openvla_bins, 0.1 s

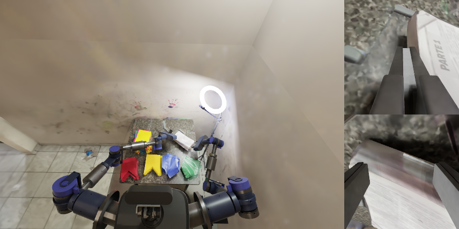R 221 308 1409, -35 32 88, -54 70 -47, 51. L 18 210 1473, 47 2 88, 86 24 -46, 0. Camera 1356, 2 -63 -78

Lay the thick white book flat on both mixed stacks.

124 126 127 128 128 127 141 124 127 126 128 128 128 0
